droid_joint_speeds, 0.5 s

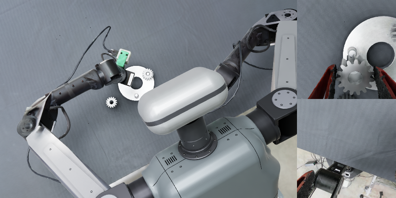R joints 10 136 -19 -33 -89 102, 152 -142 115, -6 27 -96, 19 -94 -28, 92. L joints -20 158 -69 33 78 -43, 402 37 69, 17 -20 -97, -76 -65 0, 42. Camera 19 142 1368, 20 -11 -97, -50 -87 0

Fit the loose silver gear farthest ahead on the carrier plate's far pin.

[0.00, 0.00, 0.00, 0.00, 0.00, 0.00, 0.00, 0.01, 0.05, -0.06, 0.00, -0.01, 0.01, 1.00]
